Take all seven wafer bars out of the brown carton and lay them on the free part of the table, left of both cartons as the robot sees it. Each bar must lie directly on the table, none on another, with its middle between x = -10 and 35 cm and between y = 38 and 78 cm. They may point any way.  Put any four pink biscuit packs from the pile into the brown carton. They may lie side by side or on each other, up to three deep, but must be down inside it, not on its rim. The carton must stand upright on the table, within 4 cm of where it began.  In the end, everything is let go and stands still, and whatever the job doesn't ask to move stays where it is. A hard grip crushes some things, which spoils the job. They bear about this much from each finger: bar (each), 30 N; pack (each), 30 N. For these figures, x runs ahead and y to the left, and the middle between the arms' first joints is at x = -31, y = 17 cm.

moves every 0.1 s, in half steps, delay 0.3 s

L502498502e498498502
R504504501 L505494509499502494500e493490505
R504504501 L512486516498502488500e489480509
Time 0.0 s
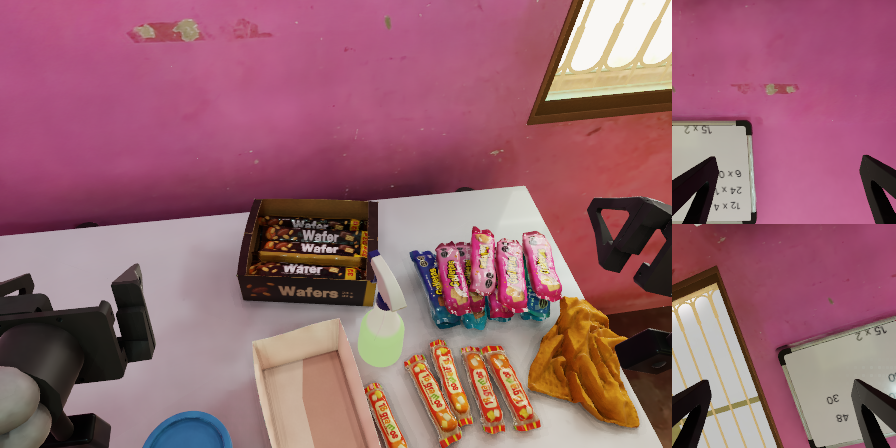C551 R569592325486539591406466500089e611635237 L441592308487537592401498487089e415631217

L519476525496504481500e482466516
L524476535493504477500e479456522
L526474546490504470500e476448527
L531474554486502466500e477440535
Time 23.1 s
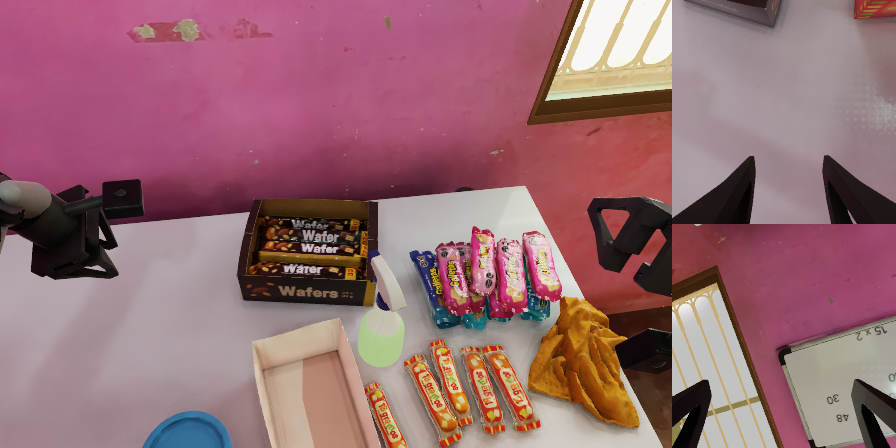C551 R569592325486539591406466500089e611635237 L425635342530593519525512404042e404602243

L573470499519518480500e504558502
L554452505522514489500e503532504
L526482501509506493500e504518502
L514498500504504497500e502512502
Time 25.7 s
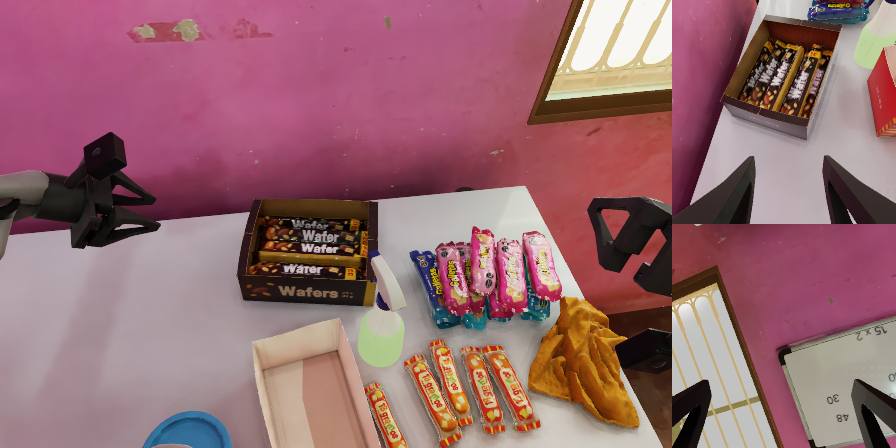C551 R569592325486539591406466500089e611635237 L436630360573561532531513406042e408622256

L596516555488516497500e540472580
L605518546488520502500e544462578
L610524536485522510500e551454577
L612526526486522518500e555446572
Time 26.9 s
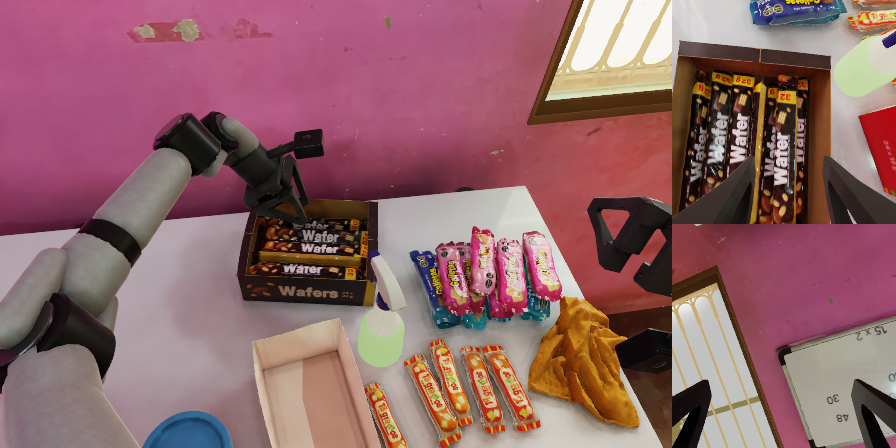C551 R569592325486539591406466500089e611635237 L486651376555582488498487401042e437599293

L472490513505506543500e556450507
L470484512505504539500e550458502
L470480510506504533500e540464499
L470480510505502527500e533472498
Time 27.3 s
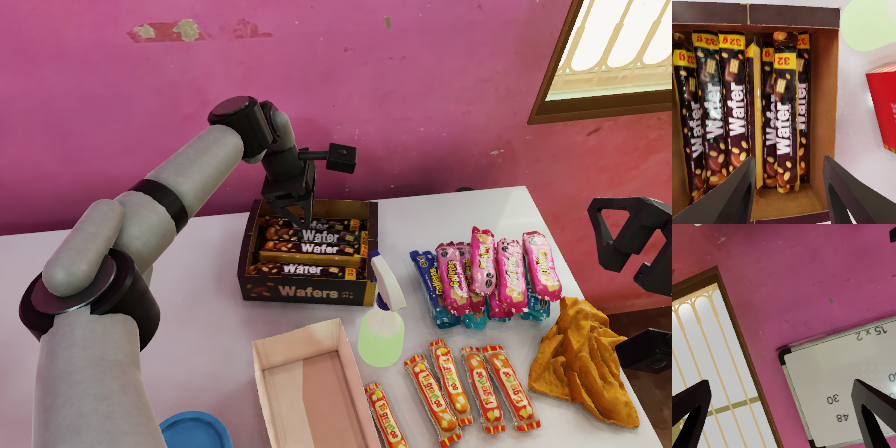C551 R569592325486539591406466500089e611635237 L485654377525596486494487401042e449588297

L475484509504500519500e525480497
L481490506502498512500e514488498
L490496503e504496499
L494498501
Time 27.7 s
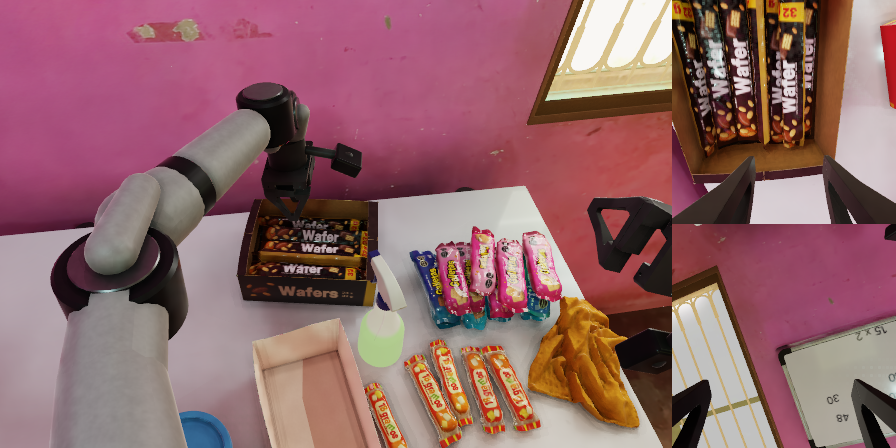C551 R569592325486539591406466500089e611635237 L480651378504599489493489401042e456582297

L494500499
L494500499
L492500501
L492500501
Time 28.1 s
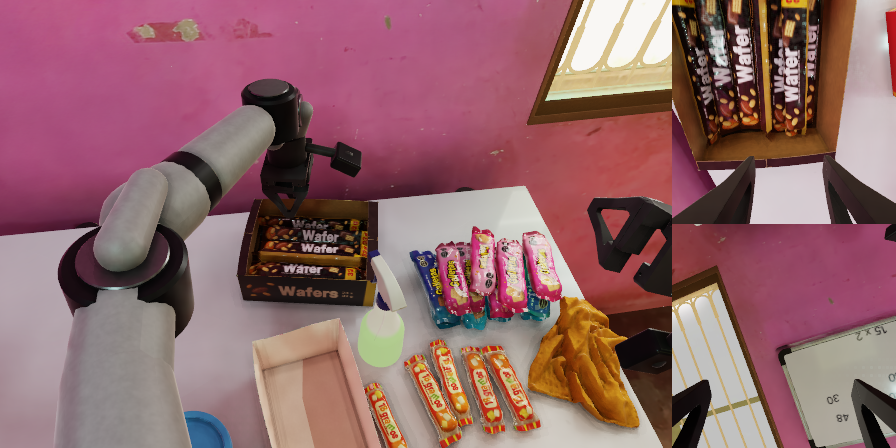C551 R569592325486539591406466500089e611635237 L479650379500599490493490401042e458580297

L494502499
L494502499
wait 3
L501506494
L503514488502498498500
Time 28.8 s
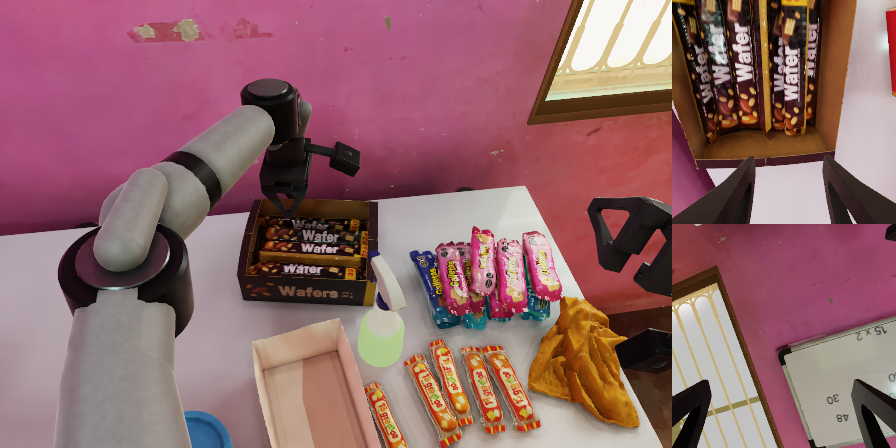C551 R569592325486539591406466500089e611635237 L479650379500599490493490401042e458580297

L511528475506498499500
L510534471508498499500
L505522478
L501518490
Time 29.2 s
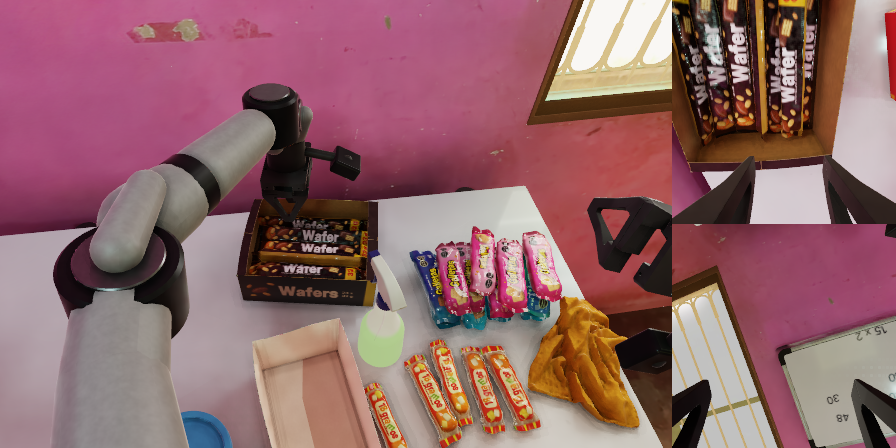C551 R569592325486539591406466500089e611635237 L479652377500600490495490401042e457580296

L503520492504498499500
L505526489
L505522491
L503520494
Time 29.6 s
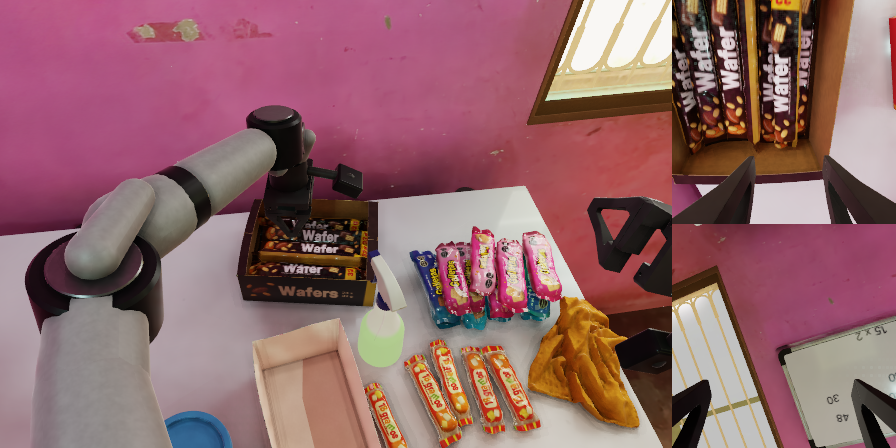C551 R569592325486539591406466500089e611635237 L480656374500600493496493400042e453580295

L502520496
L504520497
L505522495
L506520497
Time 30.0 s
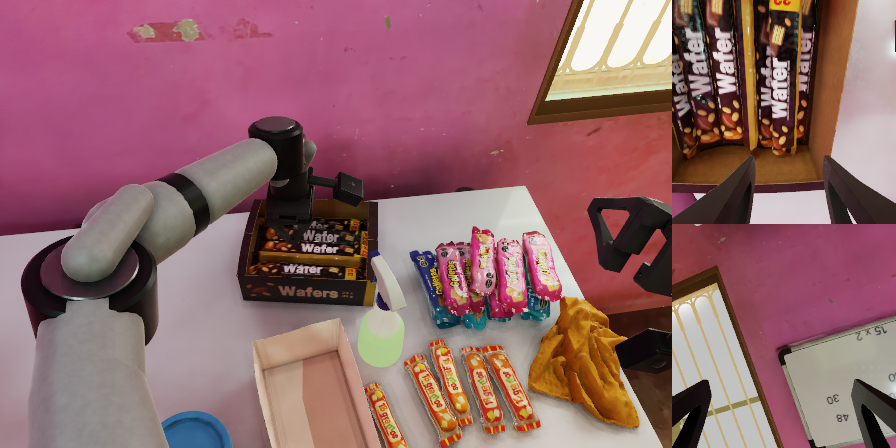C551 R569592325486539591406466500089e611635237 L480660373500600494497494400042e452581295

L506514497
L506508499
L504506499
L504506499
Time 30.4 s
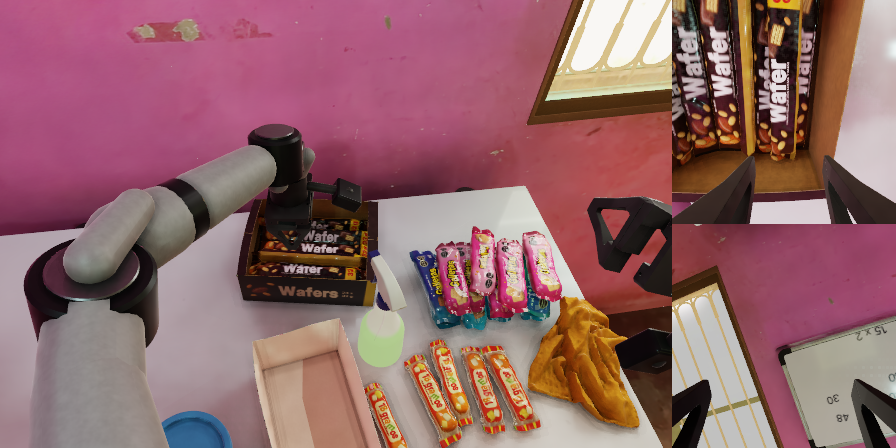C551 R569592325486539591406466500089e611635237 L480663373500600494498494400042e451582295

L504504499
L506504499
L504504499
L502502498
hold
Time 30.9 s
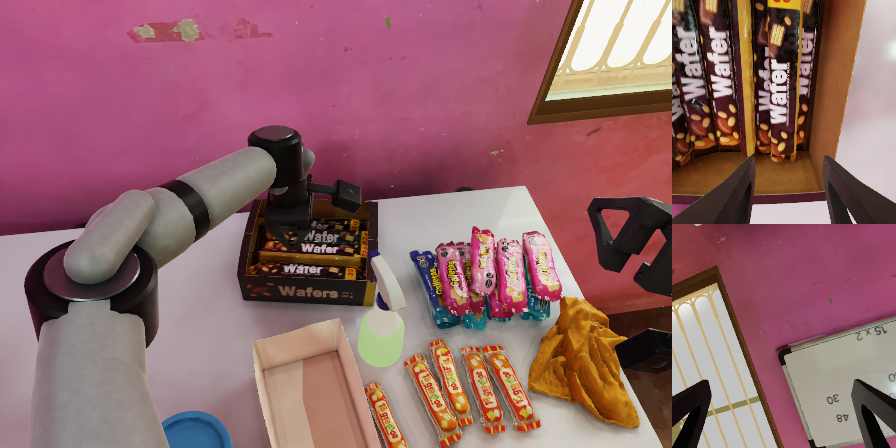C551 R569592325486539591406466500089e611635237 L480663373500600494497494400042e451583295

hold
hold
hold
L498512500
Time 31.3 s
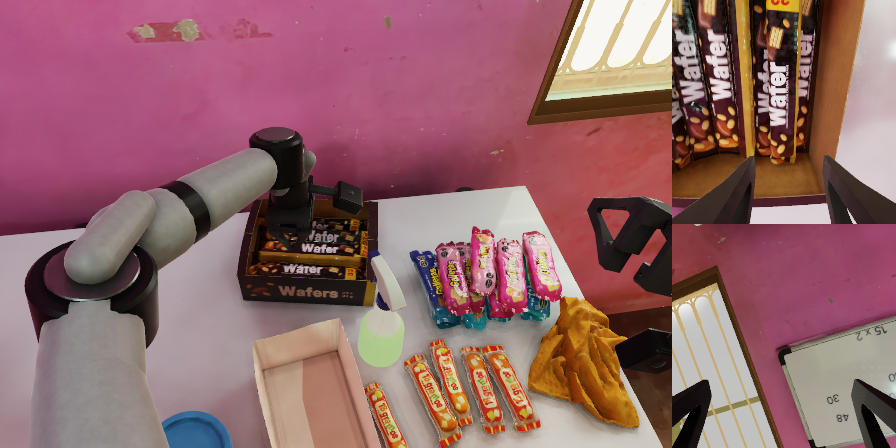C551 R569592325486539591406466500089e611635237 L480663372501600494497494400042e451583295

L494524501
L486544500
L480556501
L478562501
L482562502498500500500
L492562501
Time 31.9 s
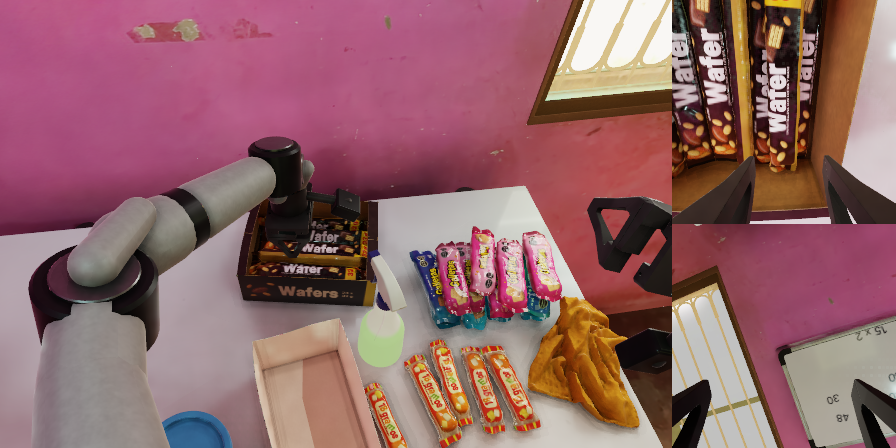C551 R569592325486539591406466500089e611635237 L479669372501600494497494400042e451586296

L496562499
L502556496
L501552496
L498528500498502500495
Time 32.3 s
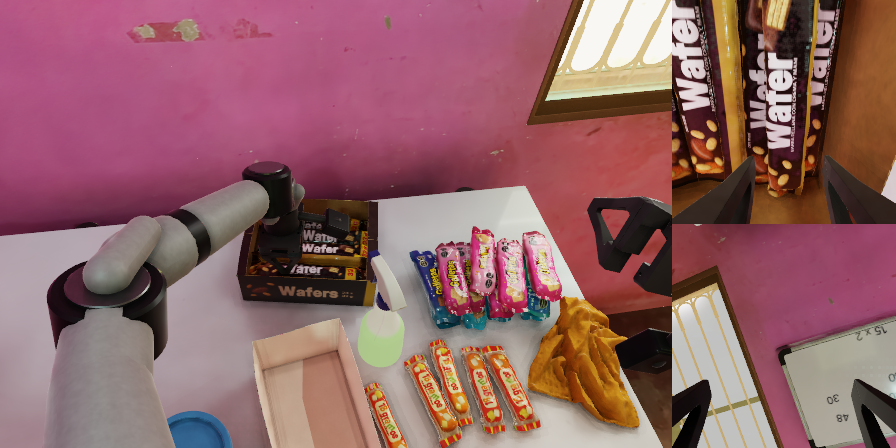C551 R569592325486539591406466500089e611635237 L476681372501600494498494400042e450592297

L498510502498500500495
L500498502500500500493
L498498502500500502493
L498498502500500500493
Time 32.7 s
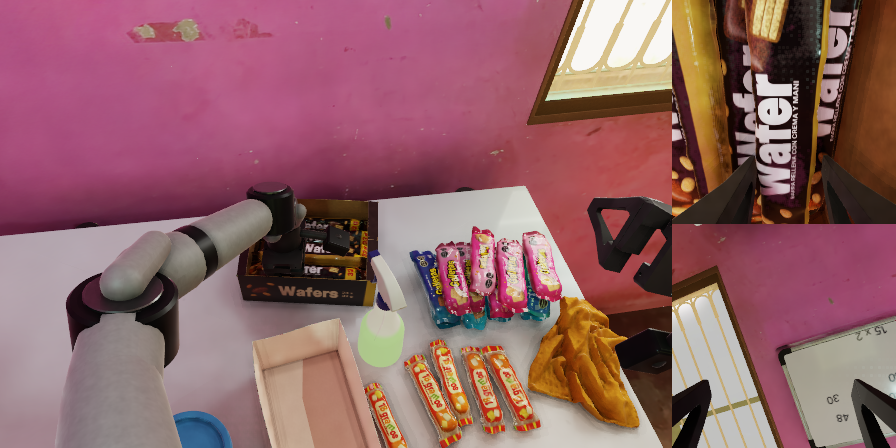C551 R569592325486539591406466500089e611635237 L476689371501600493497493400039e451597298

L500498502500500500493
L498498502500500500493
L498498502500500500495
L498498502500500500495
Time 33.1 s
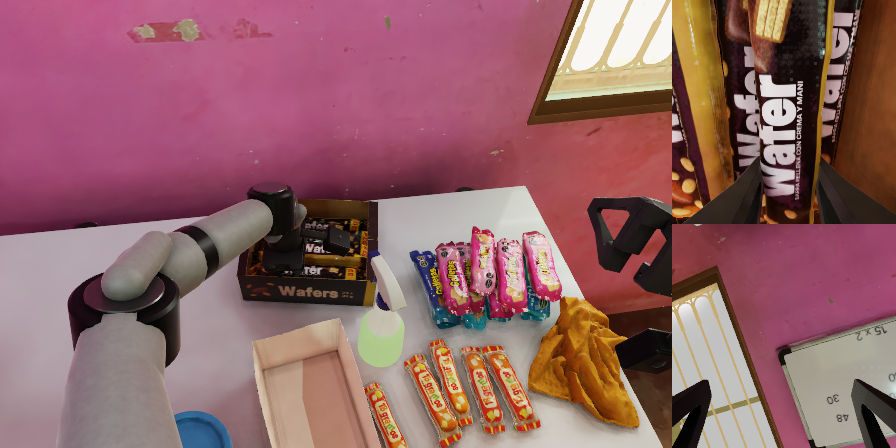C551 R569592325486539591406466500089e611635237 L476689372501600493497493400031e451597299

L504494501499500504507
L508488499501500508500
L514478500502500514500
L514472500502500518500
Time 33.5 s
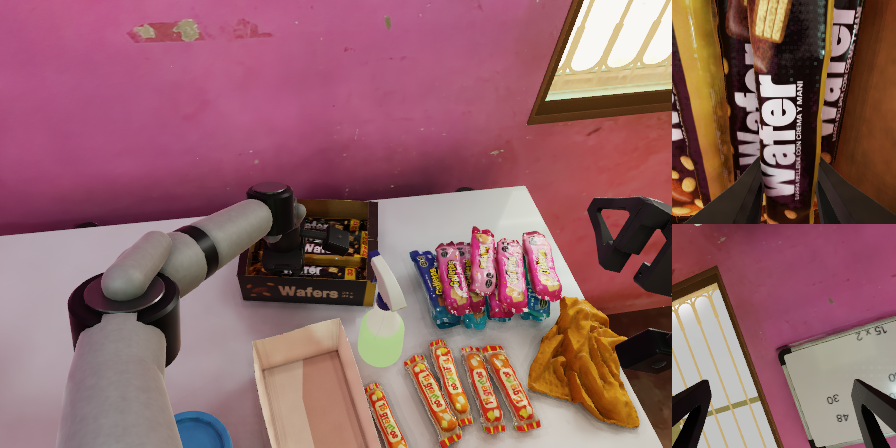C551 R569592325486539591406466500089e611635237 L476689372501600493497493400031e452597299

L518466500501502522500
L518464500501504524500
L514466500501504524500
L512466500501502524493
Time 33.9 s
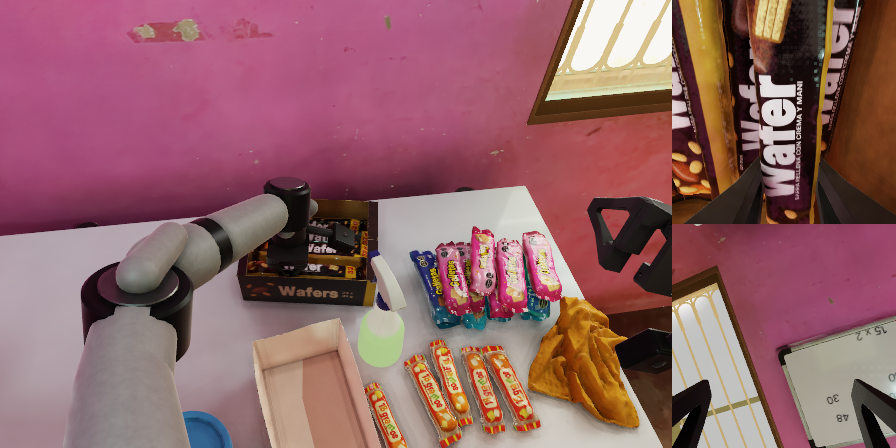C551 R569592325486539591406466500089e611635237 L476686372490599493499493400031e455595299

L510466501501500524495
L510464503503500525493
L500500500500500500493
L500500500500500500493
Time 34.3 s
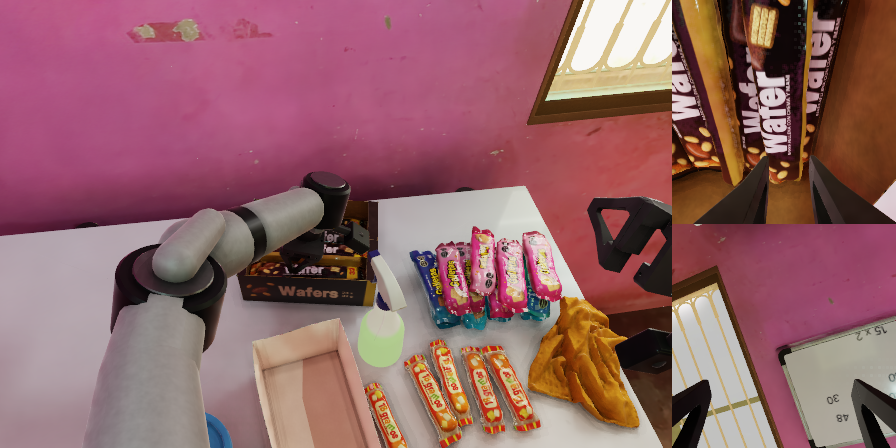C551 R569592325486539591406466500089e611635237 L479679371473596493498493400023e462591300

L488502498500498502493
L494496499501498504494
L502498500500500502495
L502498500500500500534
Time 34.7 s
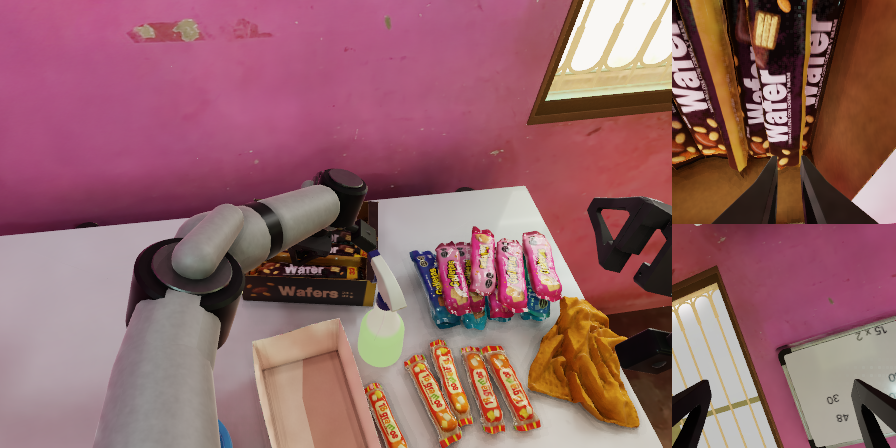C551 R569592325486539591406466500089e611635237 L480677371468595494498493400013e465590300

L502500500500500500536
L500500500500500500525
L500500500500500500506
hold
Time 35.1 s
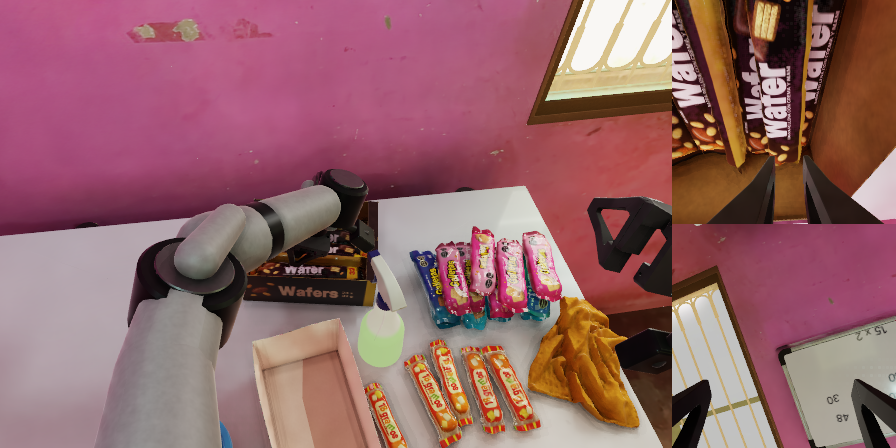C551 R569592325486539591406466500089e611635237 L479677371467594494499493400027e466590300

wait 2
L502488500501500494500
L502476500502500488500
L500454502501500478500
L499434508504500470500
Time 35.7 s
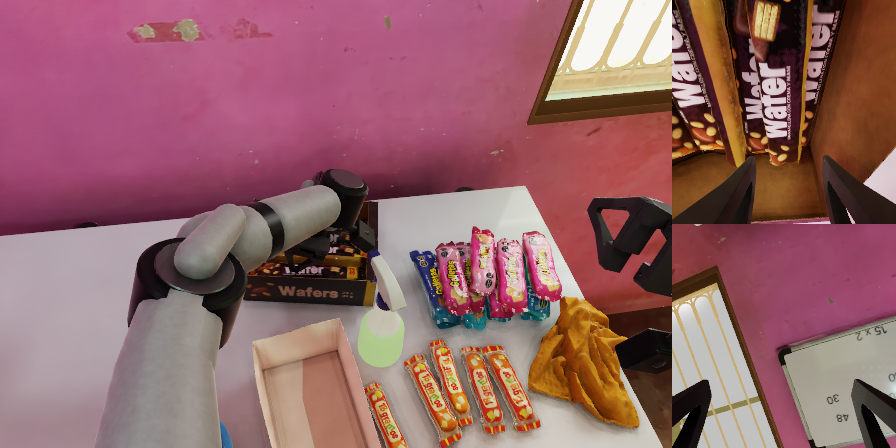C551 R569592325486539591406466500089e611635237 L479677371467594494499493400041e465589300

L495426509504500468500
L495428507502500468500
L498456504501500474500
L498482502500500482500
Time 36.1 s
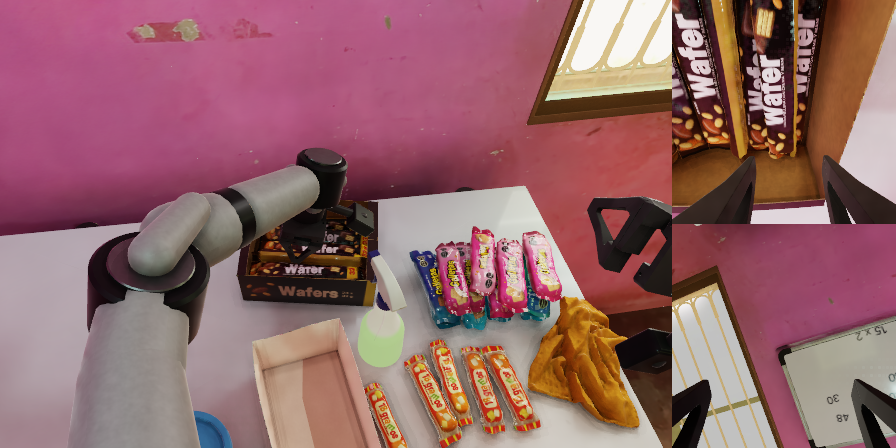C551 R569592325486539591406466500089e611635237 L480668371483598494498493400041e459584298

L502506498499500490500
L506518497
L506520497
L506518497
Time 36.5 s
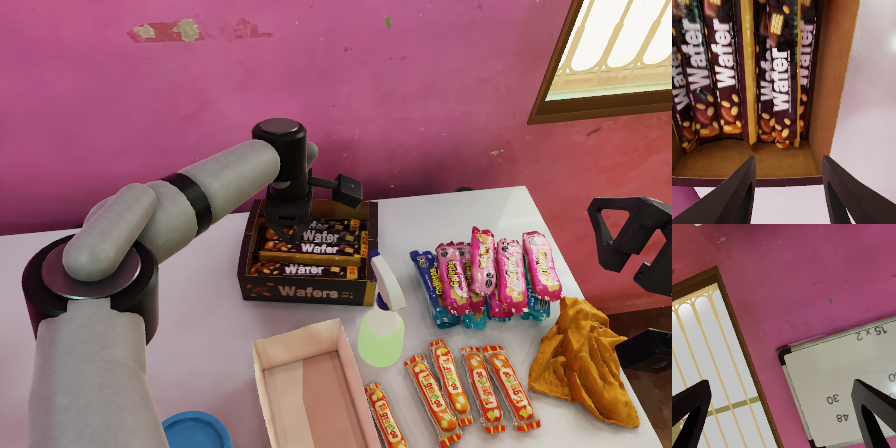C551 R569592325486539591406466500089e611635237 L479660373498600495498495400041e452581295

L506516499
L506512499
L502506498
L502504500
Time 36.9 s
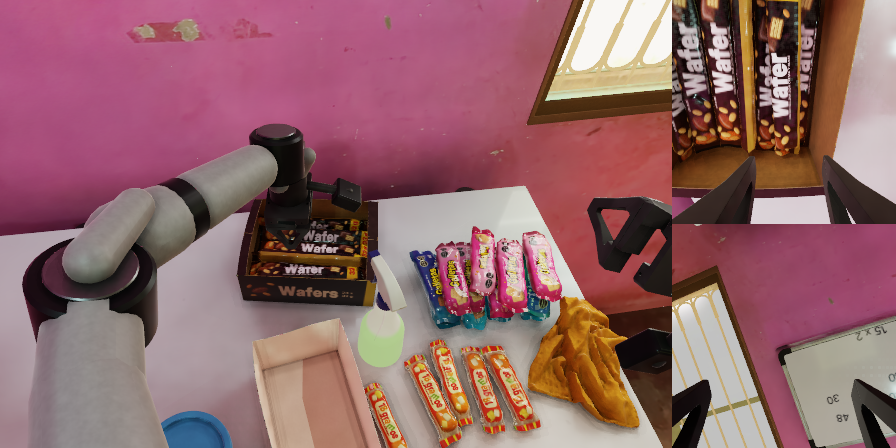C551 R569592325486539591406466500089e611635237 L479662373499600495498495400041e451582295

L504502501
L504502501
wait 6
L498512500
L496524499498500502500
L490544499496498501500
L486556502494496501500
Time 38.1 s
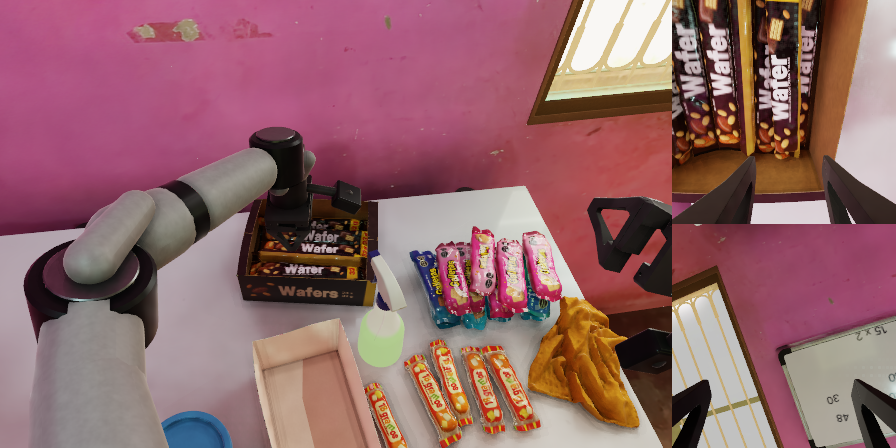C551 R569592325486539591406466500089e611635237 L479663373500600495498495400041e451583295

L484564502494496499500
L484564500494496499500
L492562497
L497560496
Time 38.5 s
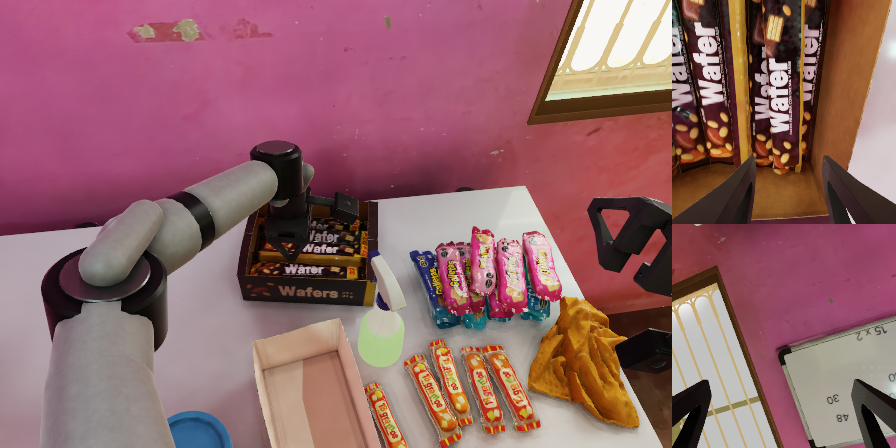C551 R569592325486539591406466500089e611635237 L478672372500600492499492400041e452588297

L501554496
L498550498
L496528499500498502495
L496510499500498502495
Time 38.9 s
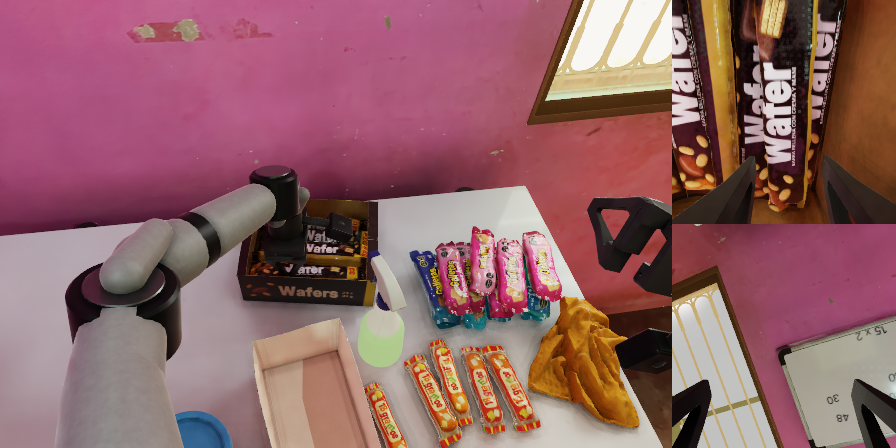C551 R569592325486539591406466500089e611635237 L477684372500600490500490400041e453594299

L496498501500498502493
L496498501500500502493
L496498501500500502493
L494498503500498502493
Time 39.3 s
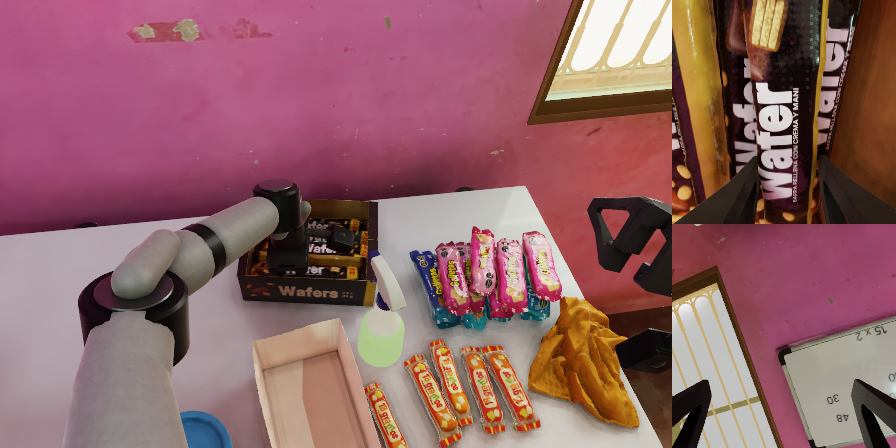C551 R569592325486539591406466500089e611635237 L478689371501599490500490401036e453598299

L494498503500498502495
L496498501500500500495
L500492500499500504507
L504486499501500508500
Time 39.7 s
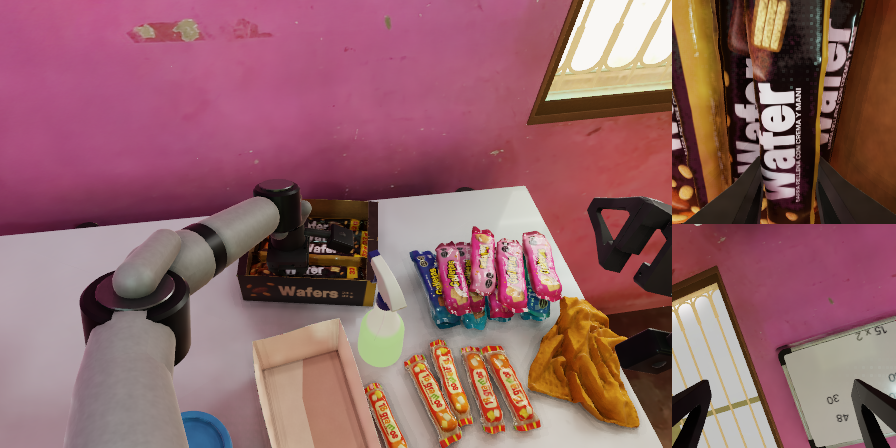C551 R569592325486539591406466500089e611635237 L477689371500599490500490401031e454598299

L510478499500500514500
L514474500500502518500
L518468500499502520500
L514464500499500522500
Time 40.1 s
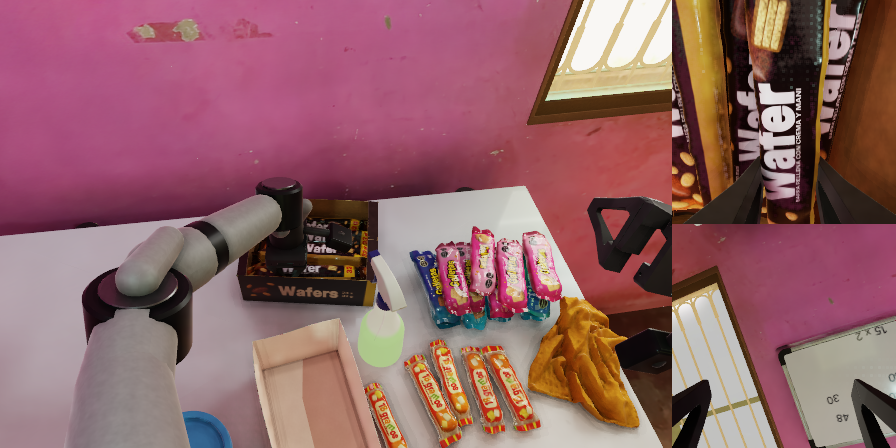C551 R569592325486539591406466500089e611635237 L476688371496599490501490401031e455597300

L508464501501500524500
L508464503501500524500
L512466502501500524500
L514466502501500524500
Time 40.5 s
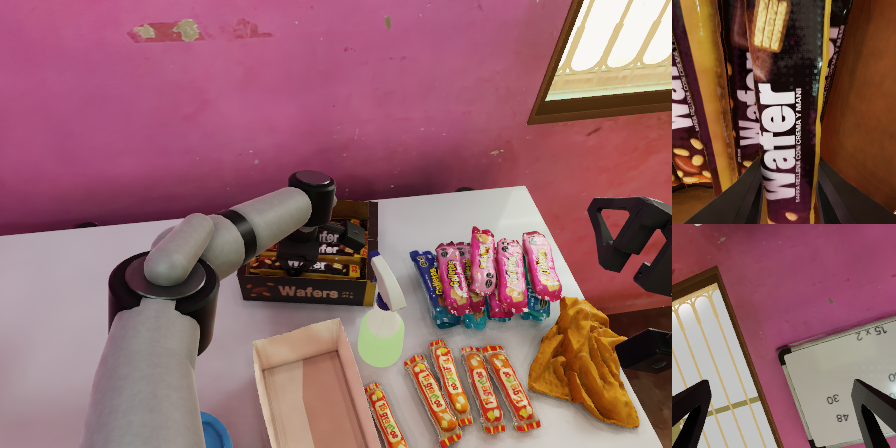C551 R569592325486539591406466500089e611635237 L478682371481598490502490401031e461593300

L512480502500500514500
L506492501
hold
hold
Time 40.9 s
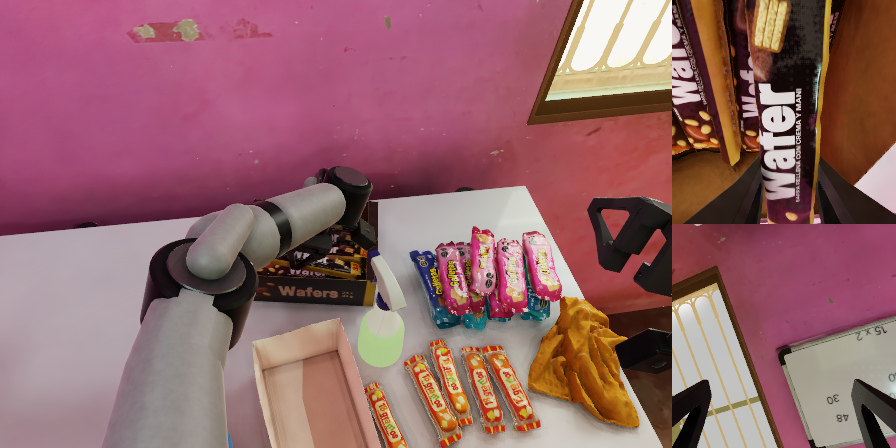C551 R569592325486539591406466500089e611635237 L480676371465593490503491400031e468591301

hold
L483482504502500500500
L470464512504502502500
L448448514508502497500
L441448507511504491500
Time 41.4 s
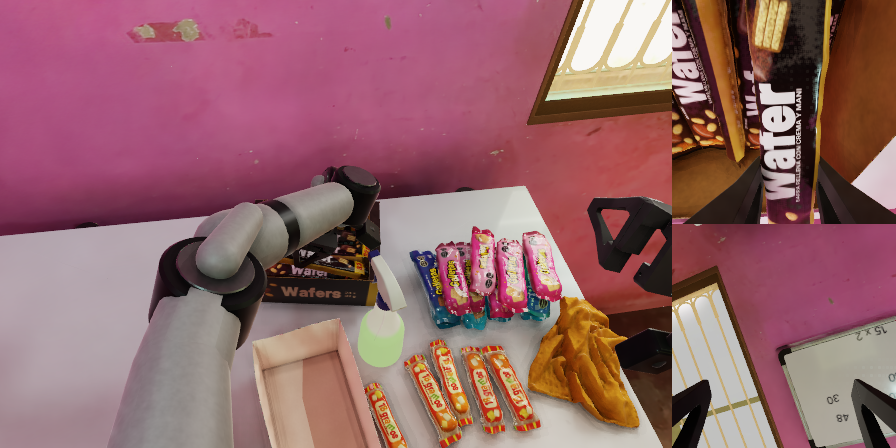C551 R569592325486539591406466500089e611635237 L481675371464593491502491400031e469590301

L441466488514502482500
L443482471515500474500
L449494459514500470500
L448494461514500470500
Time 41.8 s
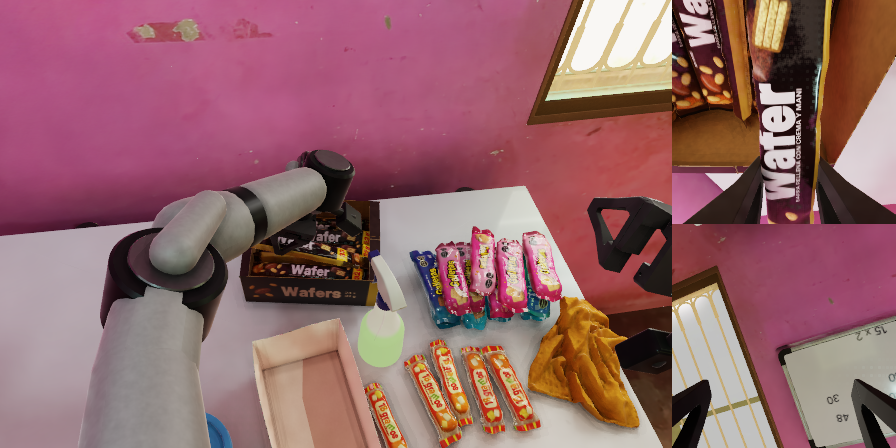C551 R569592325486539591406466500089e611635237 L472667373467594497501497400031e460583297

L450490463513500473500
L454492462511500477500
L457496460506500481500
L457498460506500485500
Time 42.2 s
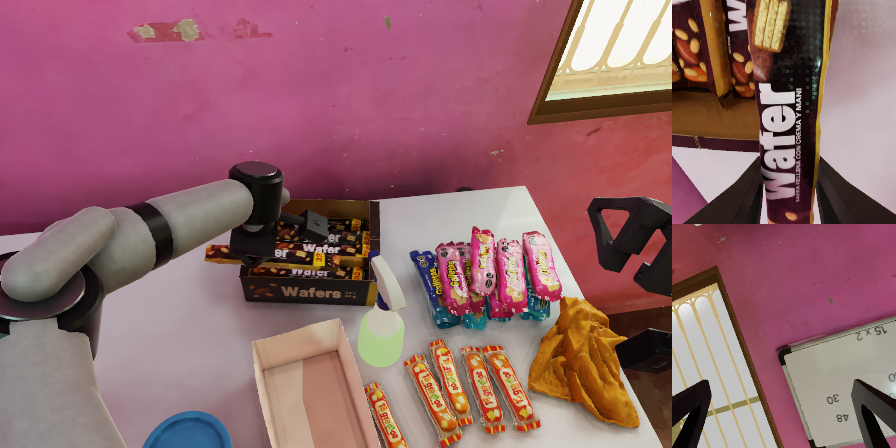C551 R569592325486539591406466500089e611635237 L462666365485599505501505400031e442578287

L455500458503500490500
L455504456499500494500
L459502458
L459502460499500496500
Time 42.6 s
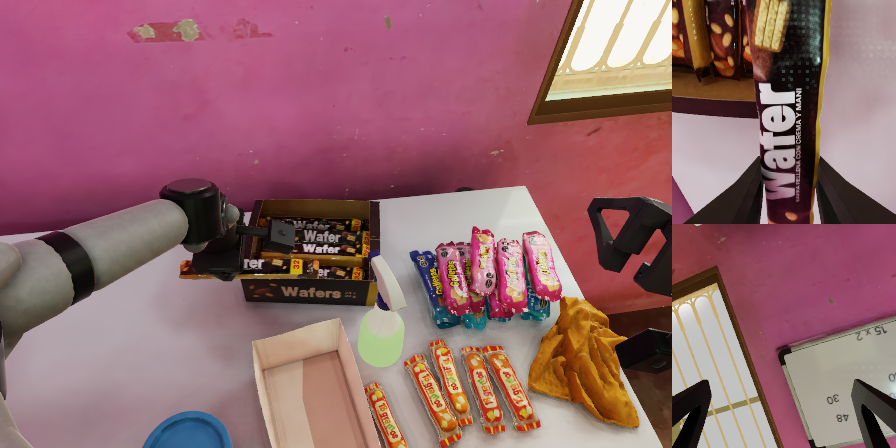C551 R569592325486539591406466500089e611635237 L453665357497599510502510401031e431575276

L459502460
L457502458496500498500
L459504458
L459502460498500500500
